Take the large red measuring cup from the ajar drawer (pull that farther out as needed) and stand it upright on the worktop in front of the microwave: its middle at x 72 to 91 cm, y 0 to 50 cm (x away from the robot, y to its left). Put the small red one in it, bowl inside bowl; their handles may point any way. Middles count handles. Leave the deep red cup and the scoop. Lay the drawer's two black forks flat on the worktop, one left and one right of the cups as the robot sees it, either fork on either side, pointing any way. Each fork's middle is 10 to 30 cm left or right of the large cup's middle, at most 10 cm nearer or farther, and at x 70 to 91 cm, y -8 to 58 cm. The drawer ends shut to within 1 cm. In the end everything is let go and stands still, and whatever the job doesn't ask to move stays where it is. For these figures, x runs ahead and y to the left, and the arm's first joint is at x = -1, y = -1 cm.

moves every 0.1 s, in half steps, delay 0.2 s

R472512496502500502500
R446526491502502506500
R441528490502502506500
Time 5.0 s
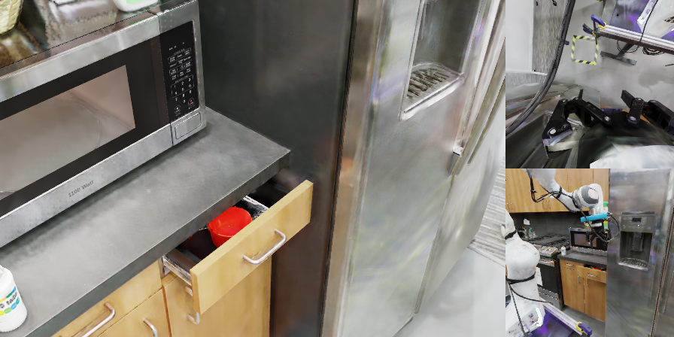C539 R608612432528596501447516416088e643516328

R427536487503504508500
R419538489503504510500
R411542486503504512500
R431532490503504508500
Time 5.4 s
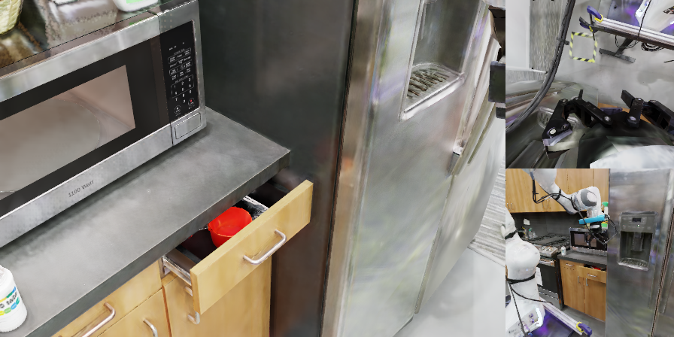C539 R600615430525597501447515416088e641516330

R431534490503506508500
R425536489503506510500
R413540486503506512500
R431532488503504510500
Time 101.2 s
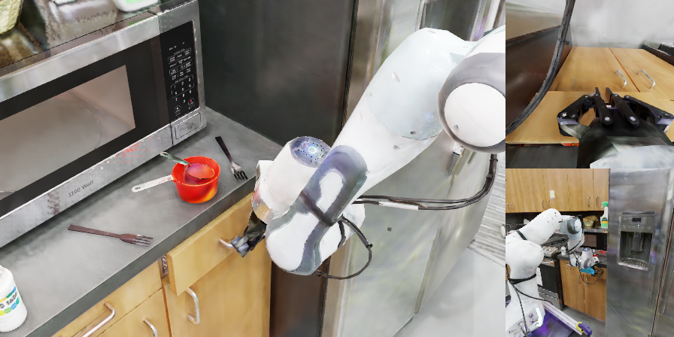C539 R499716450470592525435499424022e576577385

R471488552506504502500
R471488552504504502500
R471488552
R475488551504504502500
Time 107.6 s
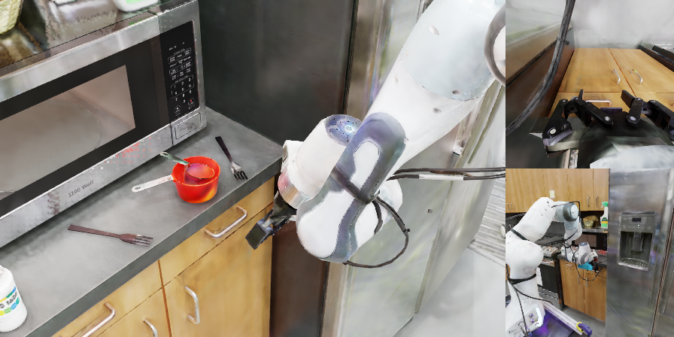C539 R510699444468591527435500424088e583558381

done
